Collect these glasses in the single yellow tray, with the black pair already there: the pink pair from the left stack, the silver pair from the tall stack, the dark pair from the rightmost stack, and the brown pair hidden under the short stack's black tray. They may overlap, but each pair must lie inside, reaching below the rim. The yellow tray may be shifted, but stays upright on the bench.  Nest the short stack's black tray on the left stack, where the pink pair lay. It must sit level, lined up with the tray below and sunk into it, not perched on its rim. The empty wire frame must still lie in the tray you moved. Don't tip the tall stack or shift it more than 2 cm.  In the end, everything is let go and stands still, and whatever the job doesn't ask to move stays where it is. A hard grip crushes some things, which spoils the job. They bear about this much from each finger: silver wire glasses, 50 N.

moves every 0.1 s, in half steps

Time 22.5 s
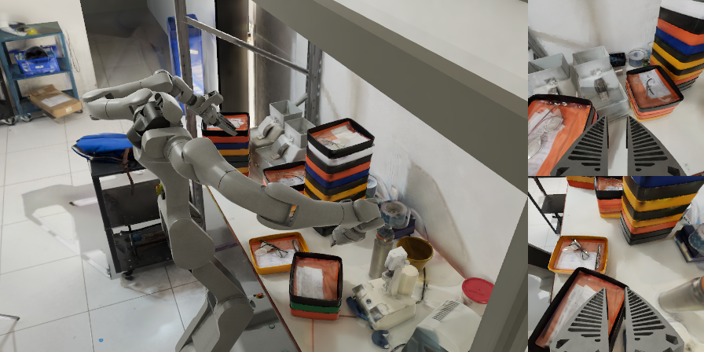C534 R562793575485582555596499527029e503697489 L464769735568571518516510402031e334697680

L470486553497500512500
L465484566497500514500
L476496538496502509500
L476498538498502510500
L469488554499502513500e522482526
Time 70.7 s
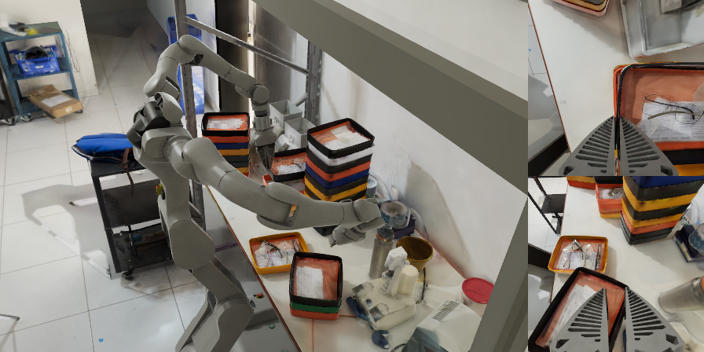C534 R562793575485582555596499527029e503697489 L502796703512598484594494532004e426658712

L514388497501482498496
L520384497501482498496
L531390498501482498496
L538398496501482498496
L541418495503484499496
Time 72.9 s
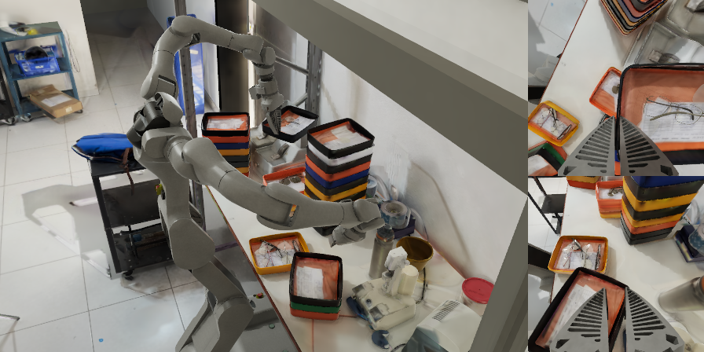C534 R562793575485582555596499527029e503697489 L512759713519598496554493584004e423638702

L485494543499460502496
L485496543499460502496
L483498543499460502496
L481498542499462502496
L481500542499462502496
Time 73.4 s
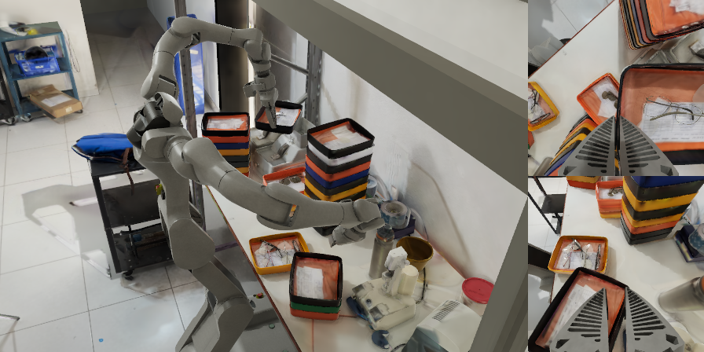C534 R562793575485582555596499527029e503697489 L508757724519598502522494597004e422640703

L479500541500460500496
L478500543500460500496e509486489
L478498543499460502496e514480482
L496480548505462498496
L486488546503462499496
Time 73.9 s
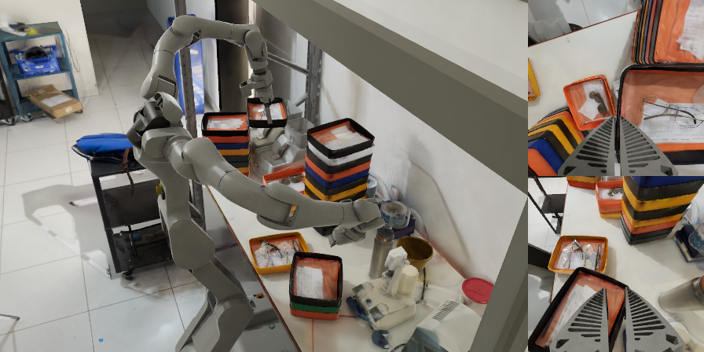C534 R562793575485582555596499527029e503697489 L504757733517598508489494599004e424639702

L478494545500462500496
L479492546500462500496
L481492546503462499496
L485490548503462497496
L486488546501462496496
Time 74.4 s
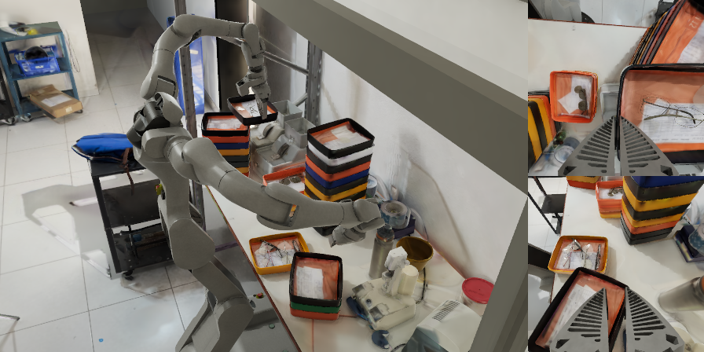C534 R562793575485582555596499527029e503697489 L497756745512598513452494588004e425638701

L483488547501462498496
L483488547503462499496e491512511
L482490549503462497496e482516519
L473500545501460498496
L473496545501460498496
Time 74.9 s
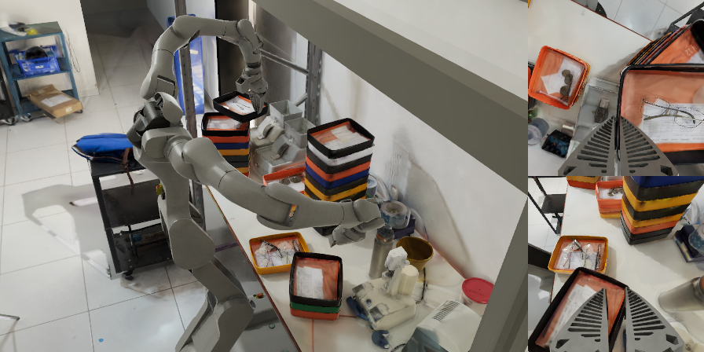C534 R562793575485582555596499527029e503697489 L491755755508598517427494569004e424640702

L479488547503462497496e479512515
L476488549503462497496e470518520
L471498544500460496496
L469498544501460496496
L471492546501460496496
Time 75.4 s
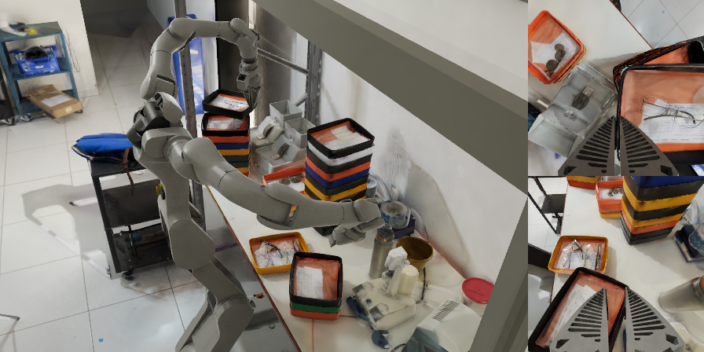C534 R562793575485582555596499527029e503697489 L483753767502598520407495537004e420643705

L471490544501460496496e471524518
L469492544503462497496e468528521
L474508526501474498496
L480508522501476498496
L483504521499474497496
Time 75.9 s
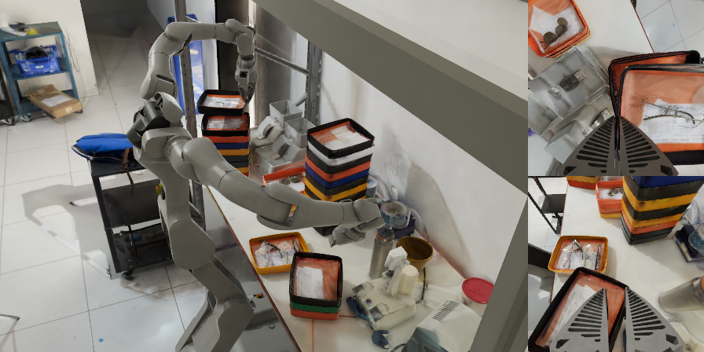C534 R562793575485582555596499527029e503697489 L477752775499597522401496513004e416646708

L484504519501478498496
L488512513501482498496e489518511
L493516506500482500496e491520511
L492522503500484500496
L492518503500490500496
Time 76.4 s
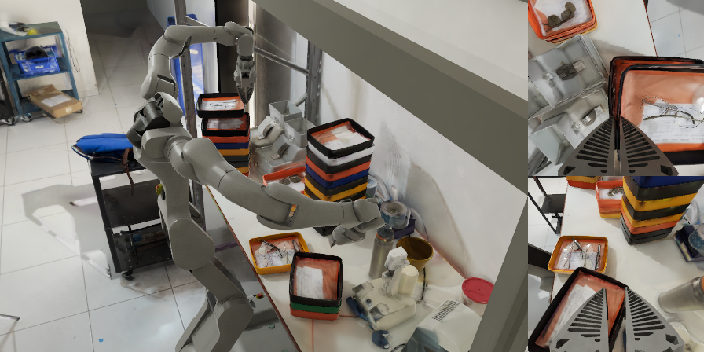C534 R562793575485582555596499527029e503697489 L475754778496597522400497495004e414650710

L495512502500492500496
L499512502500492500496
L501514498500492500496
L501514496500492500496
L501510496
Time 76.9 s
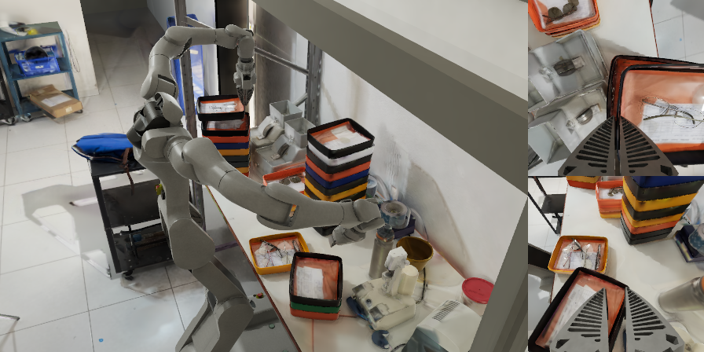C534 R562793575485582555596499527029e503697489 L474757779495597522401497488004e415650710

L501506498
L501504498
L501504498
L503502499
L503502499
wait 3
L509504493500502500496
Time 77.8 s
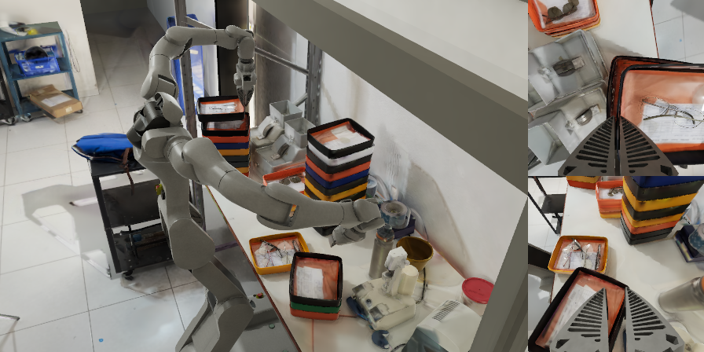C534 R562793575485582555596499527029e503697489 L474758778495597522401497488004e415651710

L520508489500504500496
L521514485500508500496
L519518486499510502496
L513524490499510502496
L507528494501510503496
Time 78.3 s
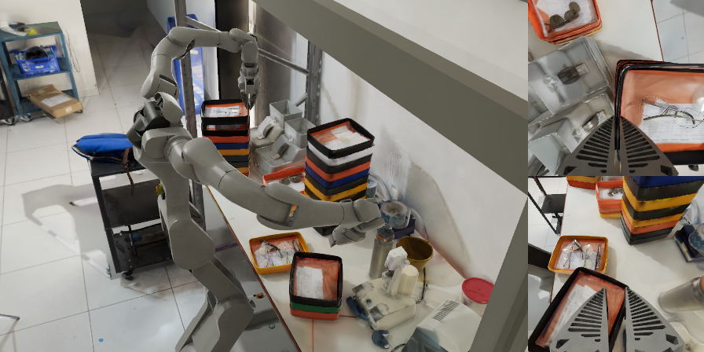C534 R562793575485582555596499527029e503697489 L479762775496598522400498494004e418651710

L499518497501506503496
L496516499
L497518501
L496520500e495514507
L495512502e493512506
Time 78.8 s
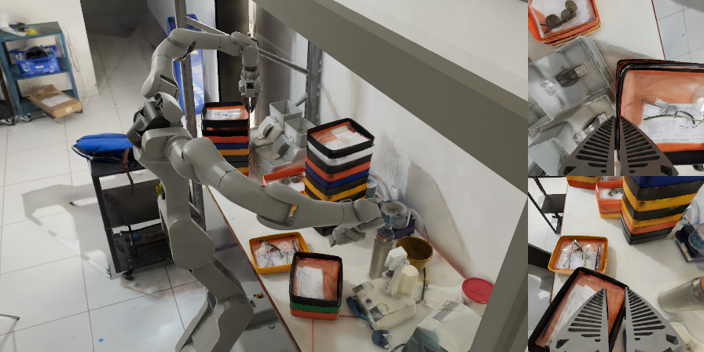C534 R562793575485582555596499527029e503697489 L480765775497597522400497496004e418653711

L494514500
L495512502
L497512503
L497512501
L497512501
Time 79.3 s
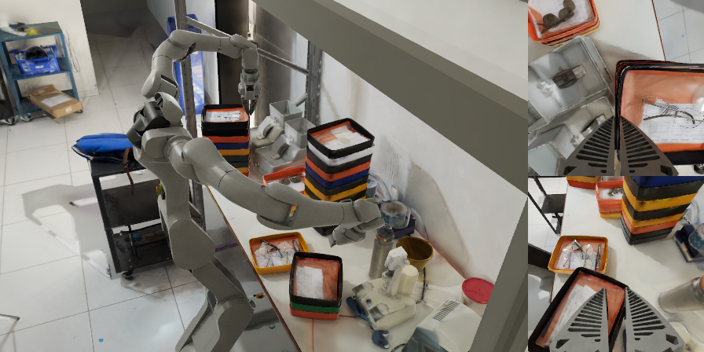C534 R562793575485582555596499527029e503697489 L480768775496598522400497496004e418654711

L497510503
L497506503
L497502503
L497500503
L497500503
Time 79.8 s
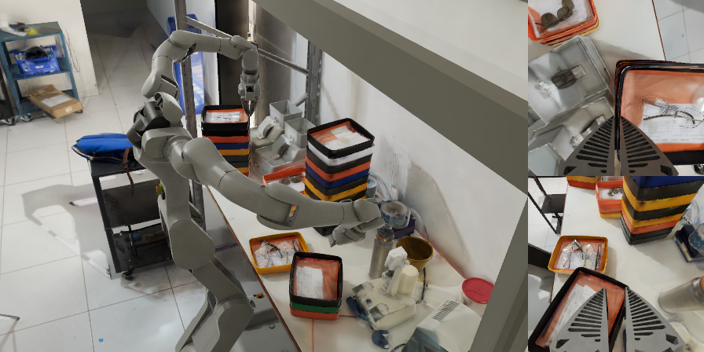C534 R562793575485582555596499527029e503697489 L479769775496597522400497496004e419654712

hold
hold
hold
L500500500500502500526
L500500500500502500526
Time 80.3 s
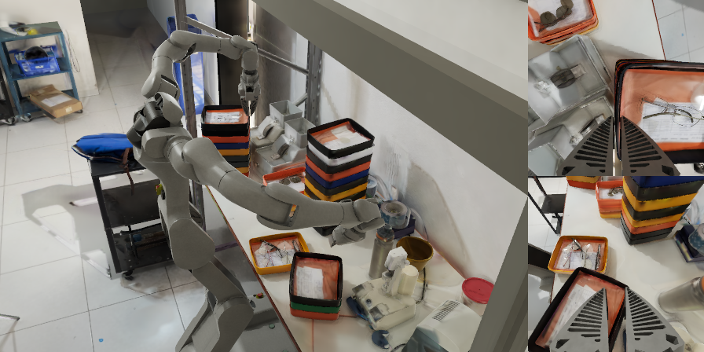C534 R562793575485582555596499527029e503697489 L479769775496597522400497496018e418654712

L501500498500500500519
L501500498500500500505
hold
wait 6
L507472492498510499500
L515442484497520497500
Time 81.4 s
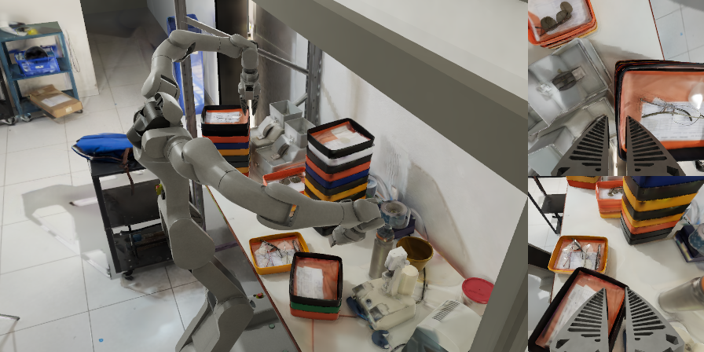C534 R562793575485582555596499527029e503697489 L480766774497598522400497501028e418654711

L532464468498528495500
L544498455498532495500
L535514456496526499500
L532520457498524499500
L538528453498528499500
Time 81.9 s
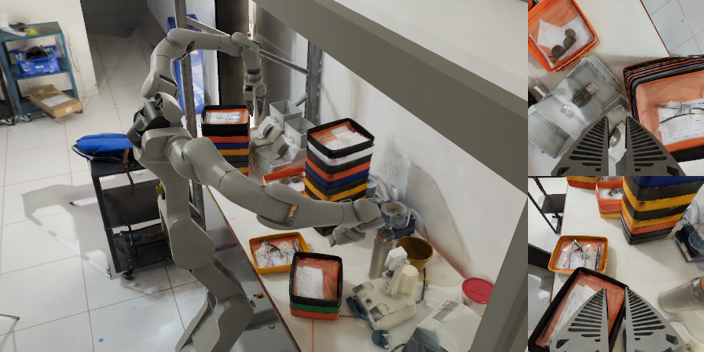C534 R562793575485582555596499527029e503697489 L489766764505598520403500524028e417652711

L540530449496528499500
L537534450498528499500
L541538447498528499500
L539536447498528499500
L535540450497528501500e523516503
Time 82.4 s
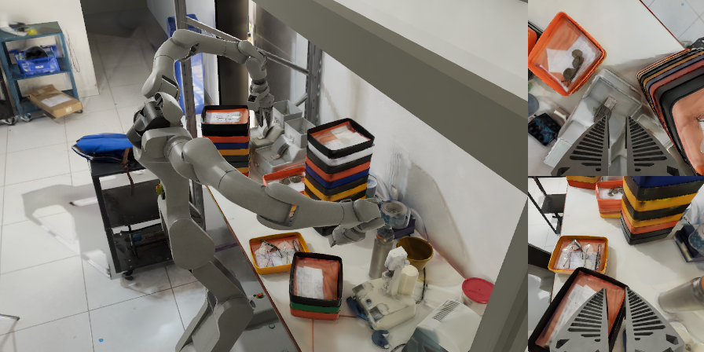C534 R562793575485582555596499527029e503697489 L499773754511598517410502544028e421653711

L538542448497528501500e527518502
L530550447497528501500
L516532466499518502500
L518530466499516502500
L532538459500522500500
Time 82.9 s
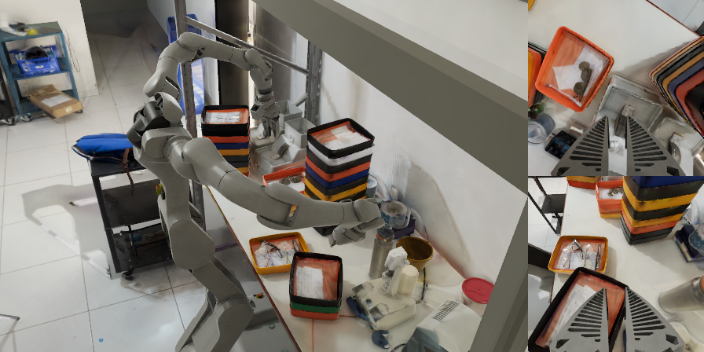C534 R562793575485582555596499527029e503697489 L509782743515598514422504562028e428656711

L535548450499526502500
L521534465499518502500
L519536469501518503500
L530542463501522503500
L531548456501524503500
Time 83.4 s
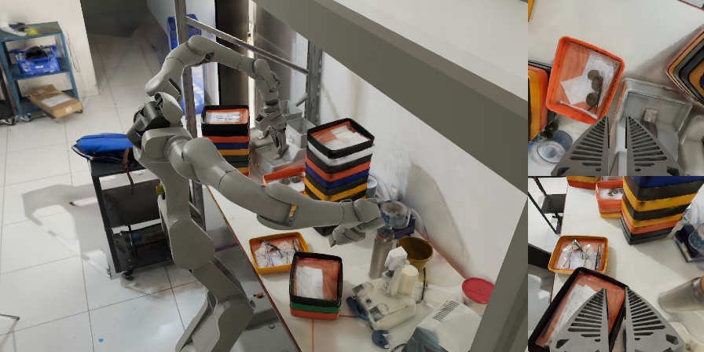C534 R562793575485582555596499527029e503697489 L517791733518598512435503576028e437659709

L519538469501518503500
L517532474499514502500
L517528479500514500500
L513528479502512501500
L512524481502510501500
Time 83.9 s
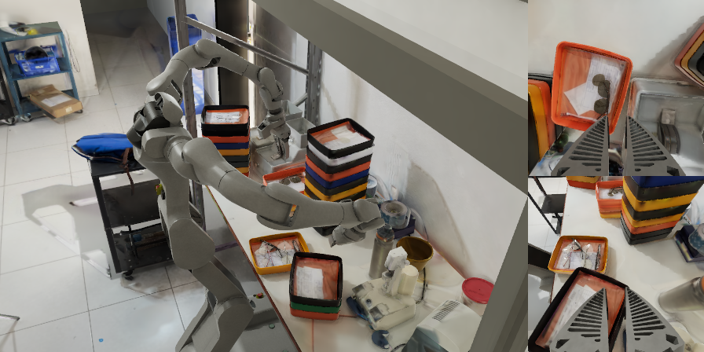C534 R562793575485582555596499527029e503697489 L521799728519598510445502583028e443662707

L511518483500508500500
L509514489499506502500
L507510492500506500500
L505510493
L504510491499504502500
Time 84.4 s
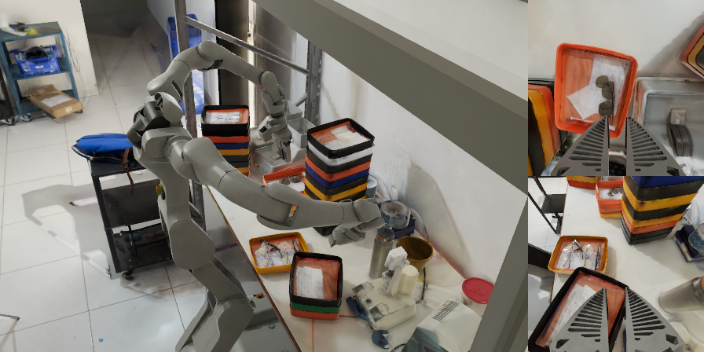C534 R562793575485582555596499527029e503697489 L523802725519598509449502586028e446664706

L506510491
L505508493500504500500
L504508495
L503504497
hold
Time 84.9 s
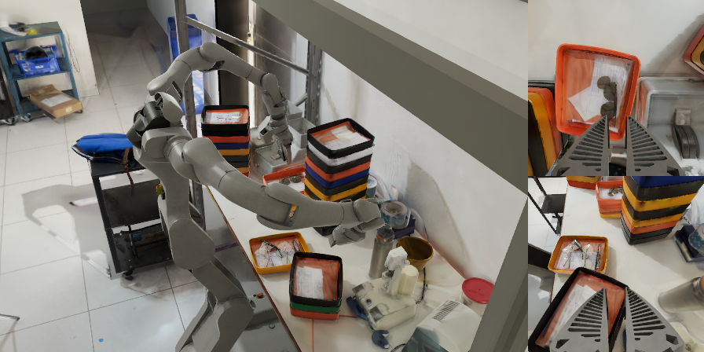C534 R562793575485582555596499527029e503697489 L524803724519598509450502587028e447664705

hold
hold
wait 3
L516516502503504499500
L533532505505508498500
L523550503505510498500
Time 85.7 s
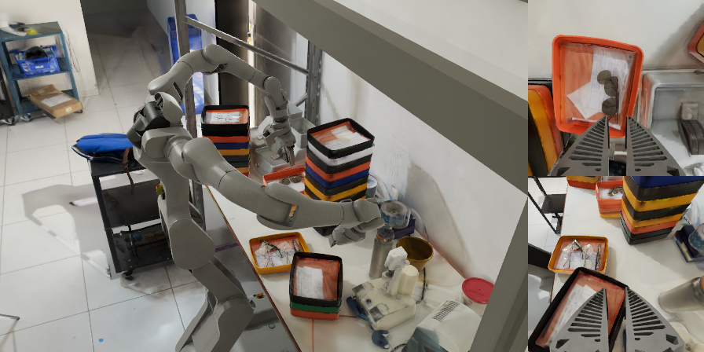C534 R562793575485582555596499527029e503697489 L529807725521597510454500589028e451667704

L508560501503510497500
L500538500
L496534500
L497538501
L496540499
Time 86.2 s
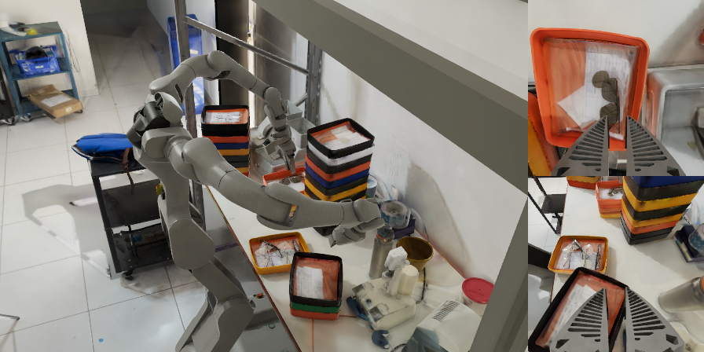C534 R562793575485582555596499527029e503697489 L529817725522597511457500590028e454673703

L498524499
L500518500
L500518500
L498518499
L500516500
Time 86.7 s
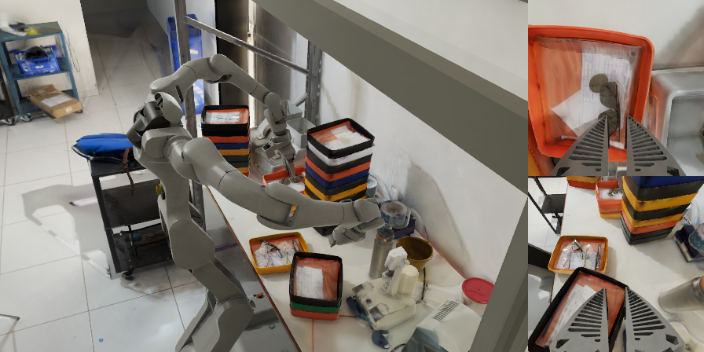C534 R562793575485582555596499527029e503697489 L529822725522597511457500590028e456676702

L500512500
L500512500
L500512500
L500512500
L500508500
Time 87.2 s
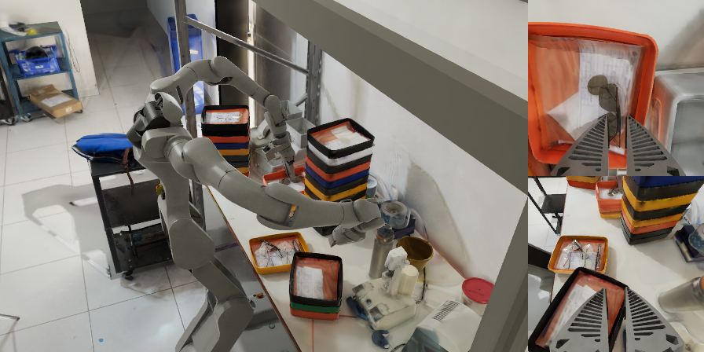C534 R562793575485582555596499527029e503697489 L529825725522597511457500590028e457678702

hold
hold
hold
hold
L500500500500500500471
L500500500500500500471
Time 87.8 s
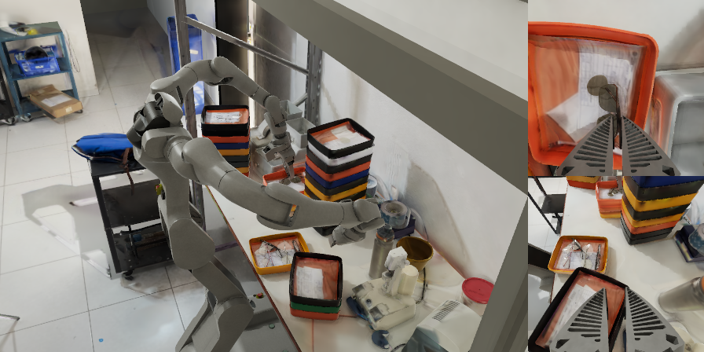C534 R562793575485582555596499527029e503697489 L529825725522597511457500590010e457678702

L500500500500500500488
L500500500500500500491
L500500500500500500491
L500500500500500500491
L500474500
L500450500
L496436494501502503491
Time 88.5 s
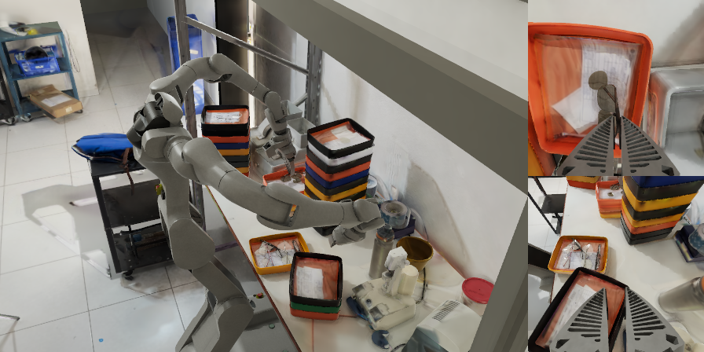C534 R562793575485582555596499527029e503697489 L530819725522597511457499590009e455675702

L492436488500502504491
L486438477500502504491
L480444468500502506491
L488468476
L495488491
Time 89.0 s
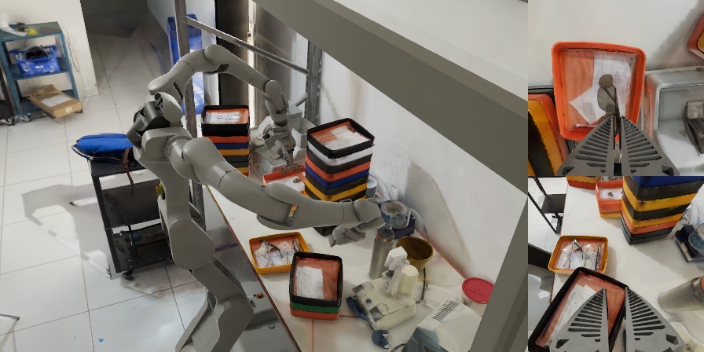C534 R562793575485582555596499527029e503697489 L528807721520597512459497591009e452666703

L493498495
L493500495
L494500493
L493502495
L495502496
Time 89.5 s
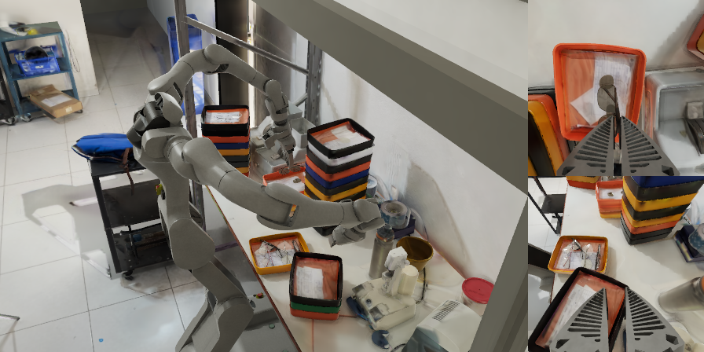C534 R562793575485582555596499527029e503697489 L528807721519597512459497591009e452666703

L496500499
hold
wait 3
L490502470502512501491
L483502441502524501491
L489498446503524499491
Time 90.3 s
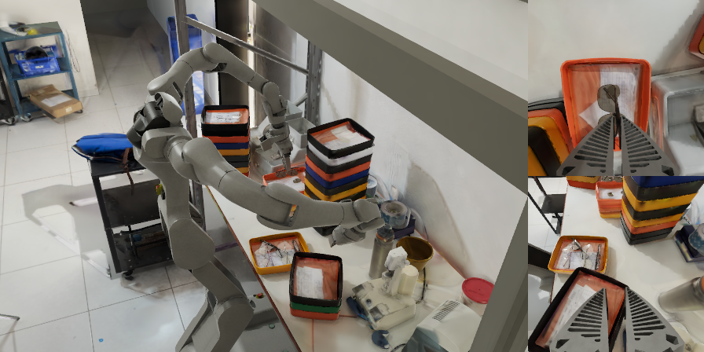C534 R562793575485582555596499527029e503697489 L524808713519598510468496595009e450664703

L491498447503524499491
L490500440503528499491
L490500444503526499491
L491500442503526499491
L489500435503528499491
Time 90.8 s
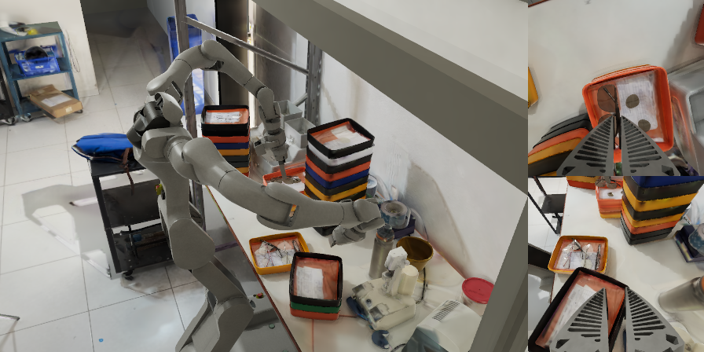C534 R562793575485582555596499527029e503697489 L520808698520598507491494599009e449662703

L491502442500524500491
L494502441500526500491
L494504435503530499491
L494504441503526499491
L496504440501526498491
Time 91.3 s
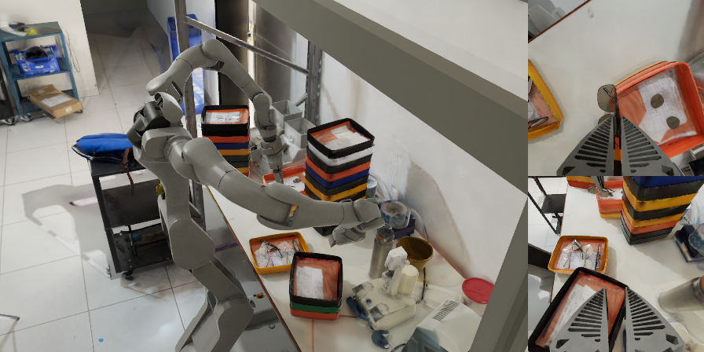C534 R562793575485582555596499527029e503697489 L516810683521598504514493599009e451660701

L497506432501530498491
L497508438500526500491
L497510438500526500491
L495512431501530498491
L494512439500526500491
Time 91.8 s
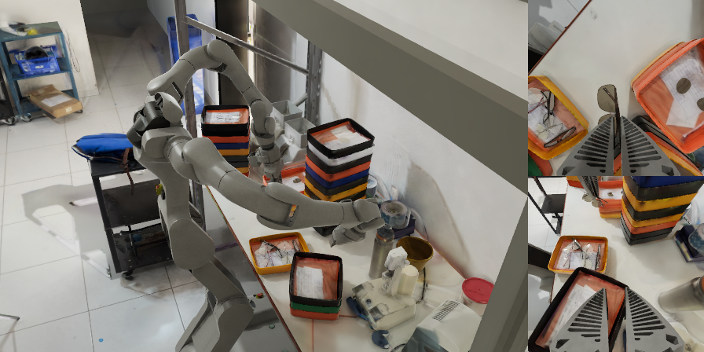C534 R562793575485582555596499527029e503697489 L515811669521598500535492593009e455660698

L498512436498526499491
L500514431499532497491
L497512438498526499491
L499514437498526499491
L502516430499532497491
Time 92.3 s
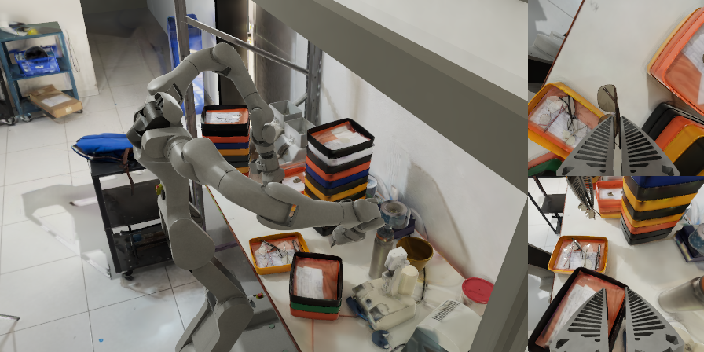C534 R562793575485582555596499527029e503697489 L514815653521598494558493581009e461662692

L499516437498526499491
L499516437498526499491
L504518431499530497491
L506516442499526497491
L505518439498526499491
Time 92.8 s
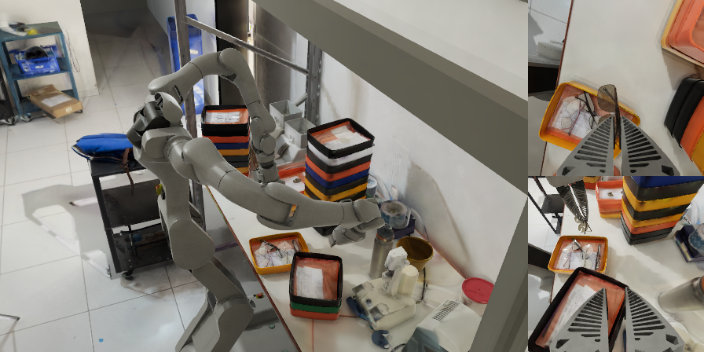C534 R562793575485582555596499527029e503697489 L513819638519598488576493565009e468665685

L507518429498530499491
L505516439499526497491
L505516439497526497491
L505518429496530499491
L505516439496524499491
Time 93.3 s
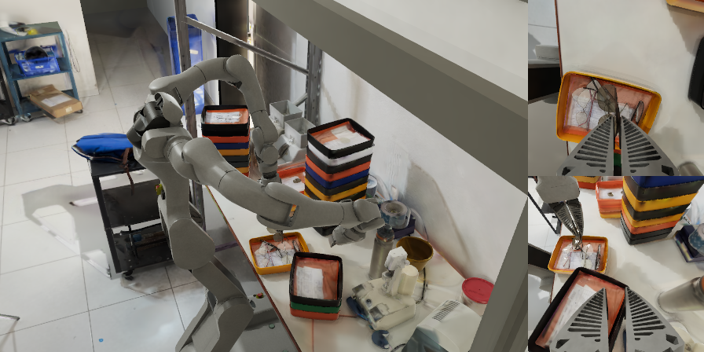C534 R562793575485582555596499527029e503697489 L513823623516597483589493545009e474668676

L505524446496526499491
L504530448497530497491
L503528456499524497491
L500528472498514499491
L502530484498510499491
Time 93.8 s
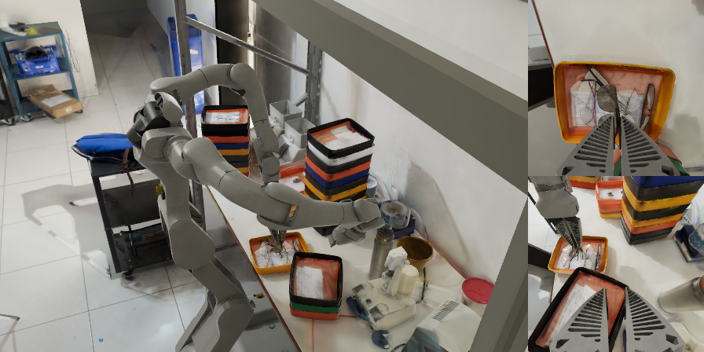C534 R562793575485582555596499527029e503697489 L513830614514597479596493528009e478673669

L503528488498508499491
L503522488498506499491
L504518491
L504516491498504499491
L504512491
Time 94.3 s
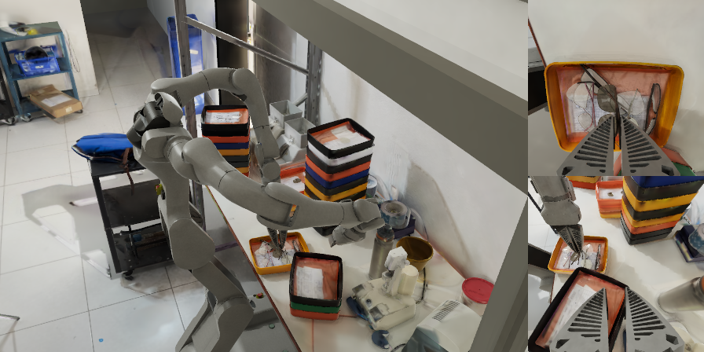C534 R562793575485582555596499527029e503697489 L513835613513597478597493525009e479678668

L503510493
L503512493498504499491
L503512493
L503508493
L503504493
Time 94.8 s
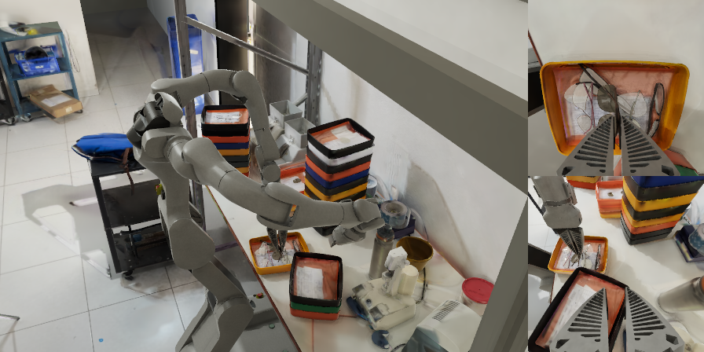C534 R562793575485582555596499527029e503697489 L513837613512597478597493524009e480680667

L504502495
L504500495
L504500495
L504500495
L503500497
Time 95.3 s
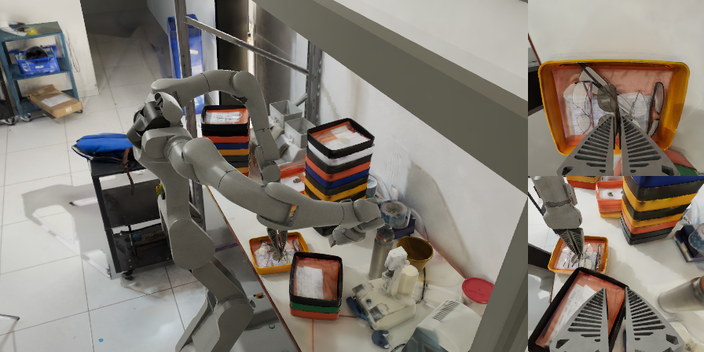C534 R562793575485582555596499527029e503697489 L514837612512597477597493524009e480680667

hold
hold
hold
L500500500500502500522
L500500500500502500522
L500500500500500500517
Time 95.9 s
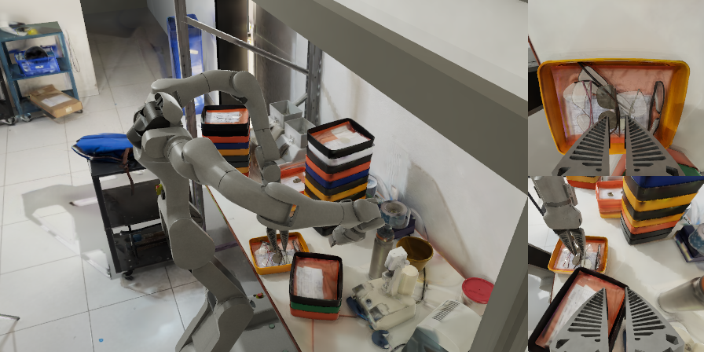C534 R562793575485582555596499527029e503697489 L514837612512597477597493523027e480679667

hold
hold
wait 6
L500458500
L500414500
L503394503
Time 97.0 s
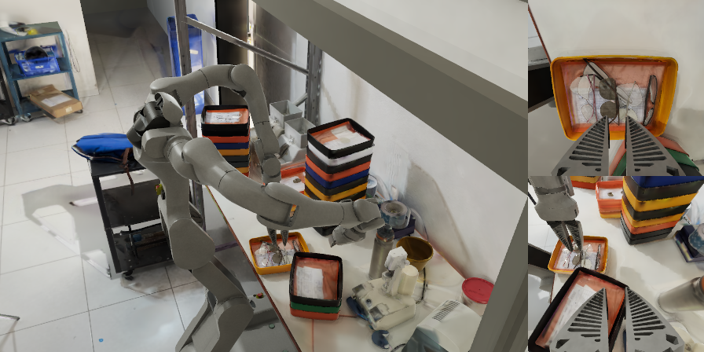C534 R562793575485582555596499527029e503697489 L513827611512596477597493523027e478672668

L503392508
L501436507
L502478505
L495498502
L495500502
L495500502
L495500502
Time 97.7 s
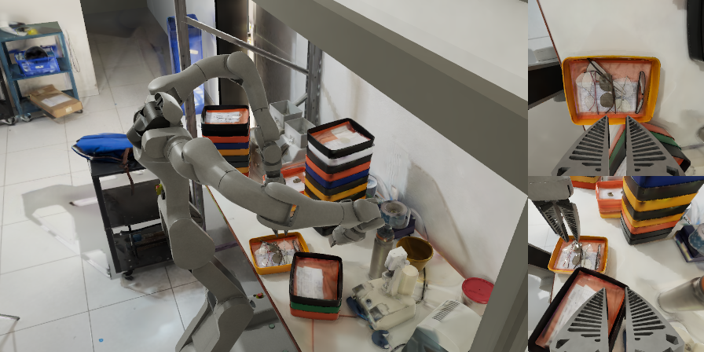C534 R562793575485582555596499527029e503697489 L514816612513596477597493523027e475662669

L496500500
hold
hold
hold
hold
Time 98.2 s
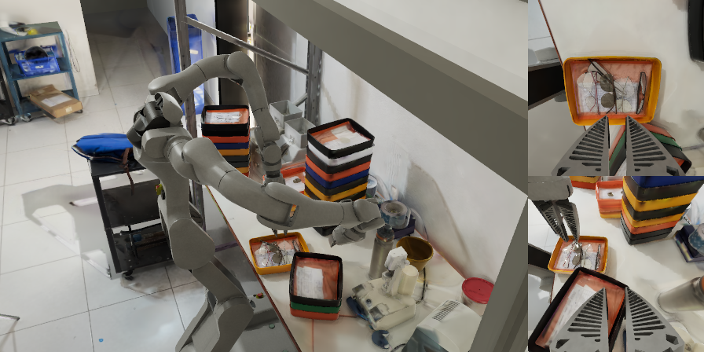C534 R562793575485582555596499527029e503697489 L514816612512597477597493523027e475662669

hold
hold
hold
hold
hold
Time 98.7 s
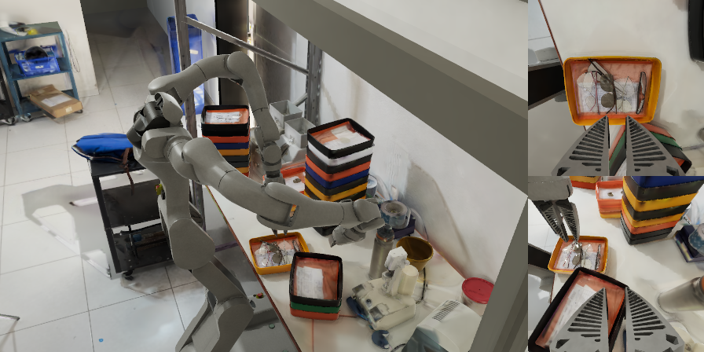C534 R562793575485582555596499527029e503697489 L514816612512597477597493523027e475662669

hold
hold
hold
hold
hold
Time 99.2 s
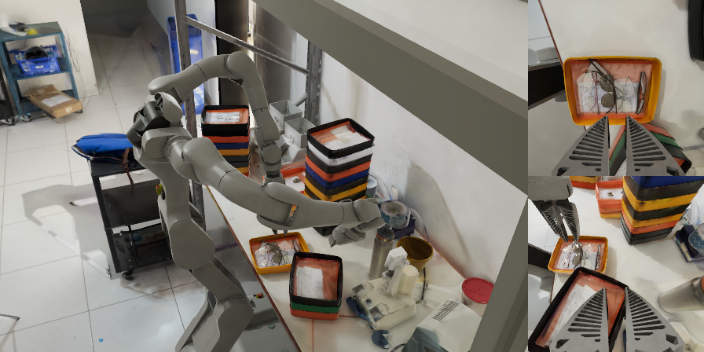C534 R562793575485582555596499527029e503697489 L514816612512597477597493523028e475662669

done
